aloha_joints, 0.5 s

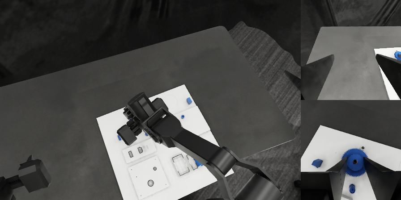R joints 22 111 69 -13 0 0, 444 -76 54, 54 21 -81, 36 -93 0, 29. L joints 0 70 73 -44 1 1, 353 248 281, 75 -1 -66, -2 -100 0, 86. Camera 169 -34 789, 40 -14 -90, -36 -93 -1
[-0.001, 1.224, 1.271, -0.768, 0.011, 0.014, 1.00, 0.376, 1.936, 1.213, -0.225, 0.004, 0.004, 0.34]

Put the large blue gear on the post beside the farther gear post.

[-0.001, 1.224, 1.271, -0.768, 0.011, 0.014, 1.00, 0.376, 1.956, 1.225, -0.227, 0.002, 0.005, 0.00]
